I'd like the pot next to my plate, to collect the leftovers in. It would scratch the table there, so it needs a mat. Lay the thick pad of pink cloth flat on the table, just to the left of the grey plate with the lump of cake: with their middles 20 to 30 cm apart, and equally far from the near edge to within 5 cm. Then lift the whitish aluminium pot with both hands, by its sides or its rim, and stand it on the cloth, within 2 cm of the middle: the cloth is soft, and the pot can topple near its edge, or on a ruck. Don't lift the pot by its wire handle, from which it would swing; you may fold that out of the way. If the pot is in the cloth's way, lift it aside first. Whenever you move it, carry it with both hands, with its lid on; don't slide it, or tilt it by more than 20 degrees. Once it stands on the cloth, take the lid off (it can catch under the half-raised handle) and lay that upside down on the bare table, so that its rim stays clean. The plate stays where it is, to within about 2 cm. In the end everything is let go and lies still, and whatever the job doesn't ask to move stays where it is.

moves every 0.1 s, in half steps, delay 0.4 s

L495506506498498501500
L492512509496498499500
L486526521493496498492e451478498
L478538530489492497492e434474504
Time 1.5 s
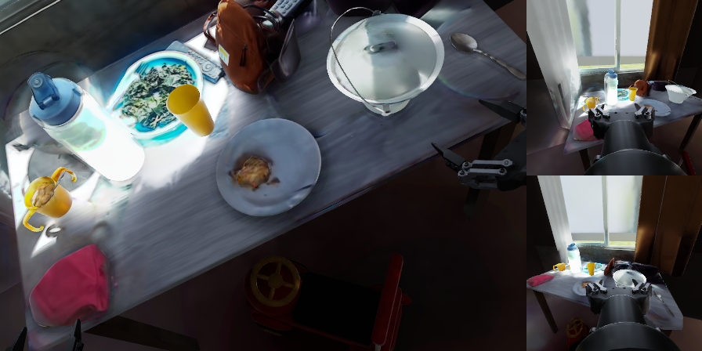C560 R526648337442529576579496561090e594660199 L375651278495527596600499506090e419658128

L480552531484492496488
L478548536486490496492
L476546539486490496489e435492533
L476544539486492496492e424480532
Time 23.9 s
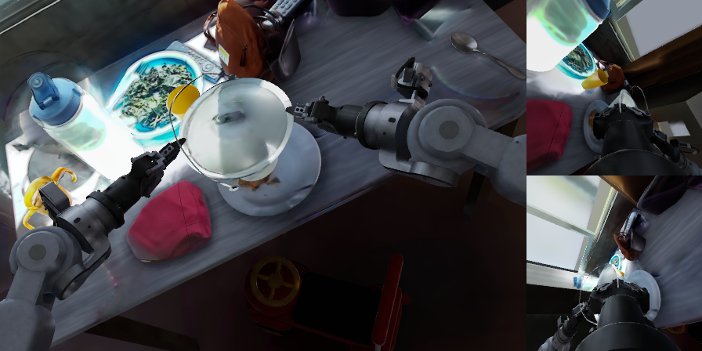C560 R462666363425541551553585508005e593647276 L413669355550534580550413506005e362634206

R435484474 L438486469502496499496
R435486474 L438490469
R435486474503498503497 L438488469
R435488474 L439490471502496499496
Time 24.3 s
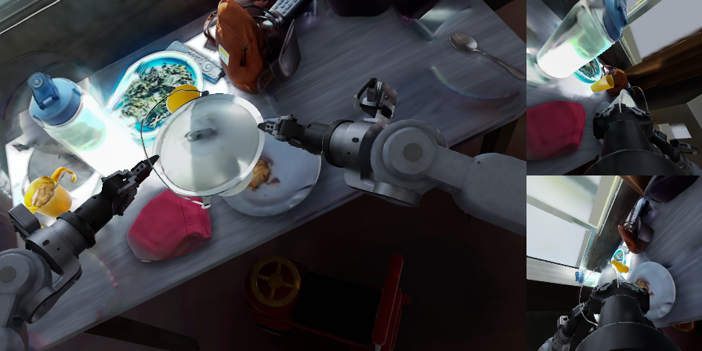C560 R449666357424541550552585509005e584653278 L400669348548534581550413506005e359629198

R438492475501496504497e447530504 L439494471
R438496475e446530502 L441498470504496499496
R438498475 L438500469e492472473
R438502475501498502497 L441504470e494472479
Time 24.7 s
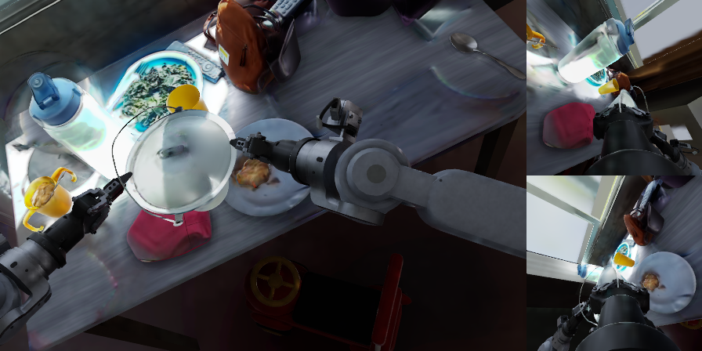C560 R436667351423541549552585511005e575658280 L388669341547534582550414508005e357625191

R443500478 L446502475500496500496
R465496490 L466498485
R472500492501498504497 L474500489
R473506494 L474506489
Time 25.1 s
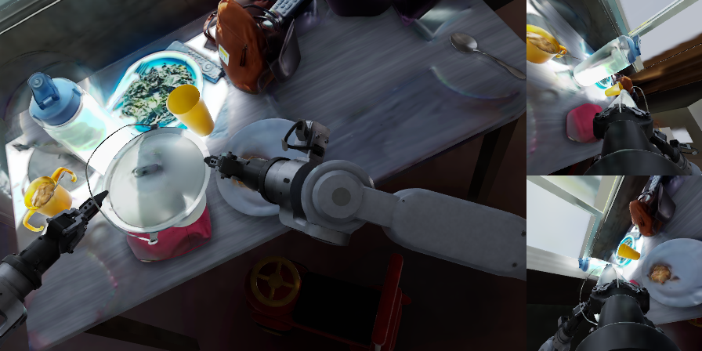C560 R424669345422541547552585512005e565663281 L376671334545533583549413508005e356622186

R477506493 L478506490
R484508496 L486508494
R487508500 L489508497e497488503
R489508499e488512489 L491508499e497486505
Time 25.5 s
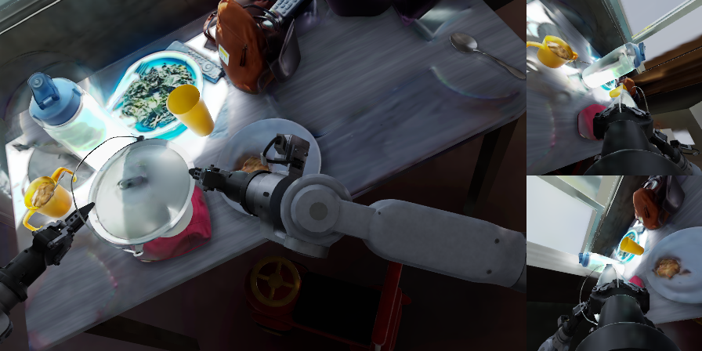C560 R418671342421541547551585513005e560665281 L370674331544534583549413509005e355620184

R492498502e489510493 L494498500
R495498504 L496496501
R495500506 L497500503
R497506505 L499504503
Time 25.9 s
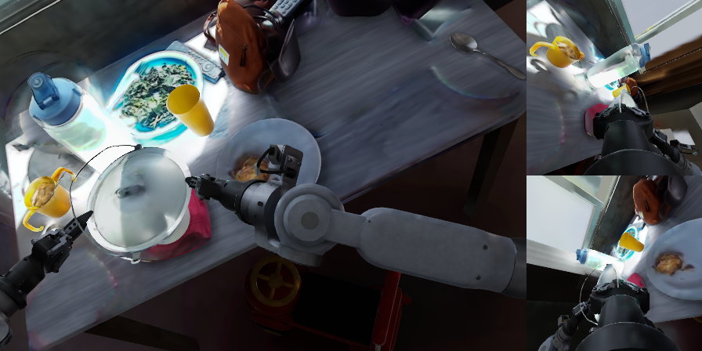C560 R416675341422541547552585513005e558666280 L367678330544534583549413510005e355619184

R499504504 L501504502
R499506504 L501504502
R499506503 L501506502e497488505
R501506502 L501504502e497488505
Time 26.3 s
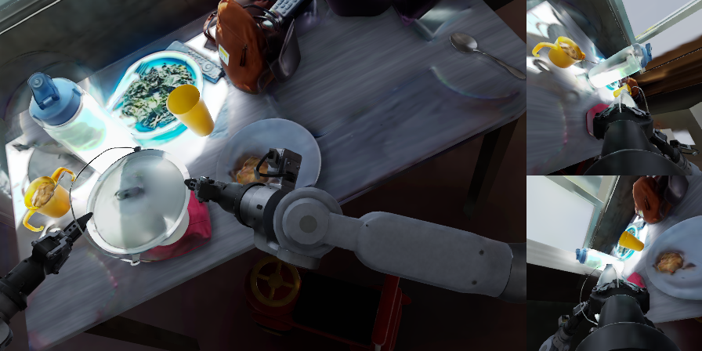C560 R415676341421540547551585513005e557667279 L367678330544534583549413509005e355619185

R501504502
hold
hold
hold
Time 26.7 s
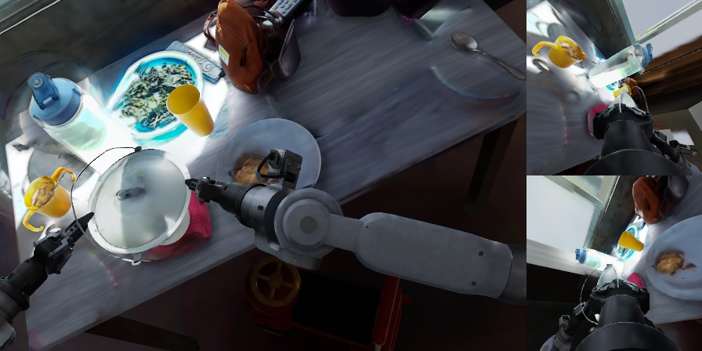C560 R415676341421540547551585513005e557668279 L367679330544533583549413508005e355618185

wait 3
R498502501498500501514 L501502497500500500514
R498502501498500501505
hold
R497498499 L504498501502500499494
L500500500500500500492
L498502501501500502495
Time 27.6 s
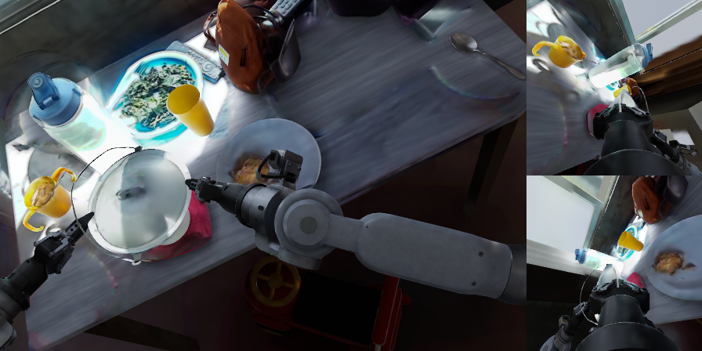C560 R415677341421540547551585513010e557668279 L366680330544533583549413509014e355618186

L497504499
hold
hold
R501500502500500500515 L497502497500498500515
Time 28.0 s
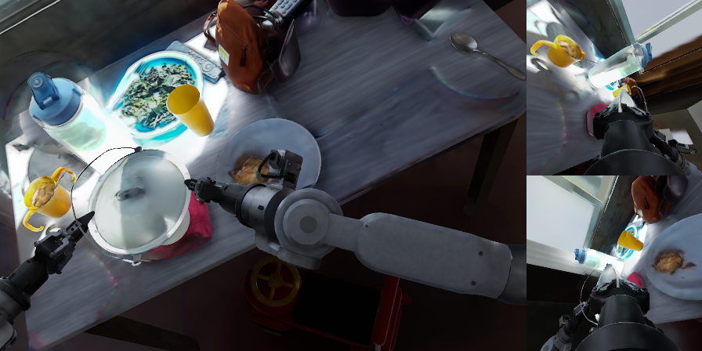C560 R415677341421540546550585512008e557668279 L367679330545532583549413508010e355618186

R503500501500500500515 L497500497500498500515
R513492494500500500520 L492492481500500500518
R523486487502500499513 L484484469500500500510
R531478484506496500508 L467474456500498500506
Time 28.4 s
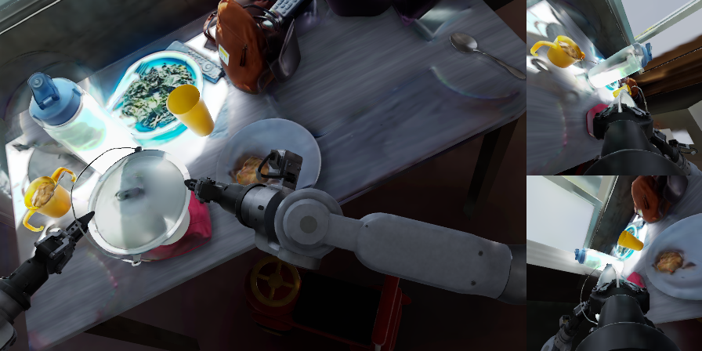C560 R415677341421540546550585512012e558668279 L367680330544533584549413508014e355618185

R535472485511492501500 L465466448
R529470493520486502500 L472472463
R518472497526480502500 L484480482
R513480502530478501500 L491482490
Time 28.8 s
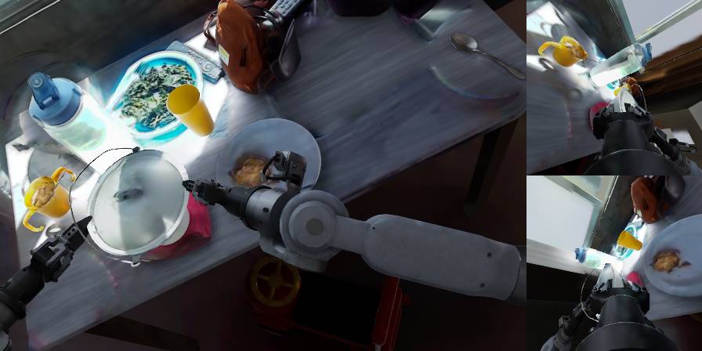C560 R418675338420540545551585514031e562666278 L365678324545534583549413509031e355615181

R508482506530478501500 L486482488
R501486510529480499500e515486508 L486482488
R493488511530480501500e504488511 L486482488e500480492
R487486512528480502500 L486482488e500480492
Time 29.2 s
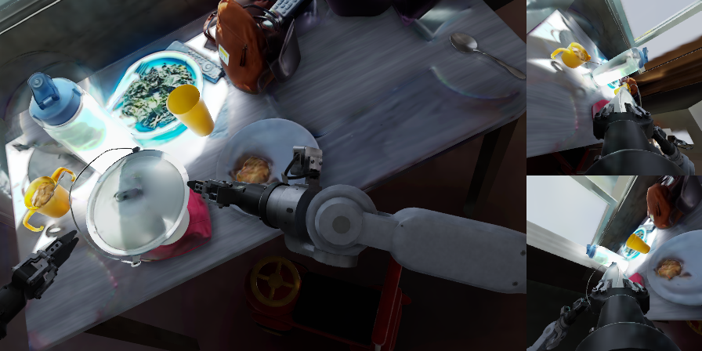C560 R422669337413530540545582536032e570663279 L362675318544534583549413509032e355612176

R486492515529478499500 L484482488
R483490514530478501500 L486480490
R486494515529480499500 L486480490
R483492512529478499500 L486482490
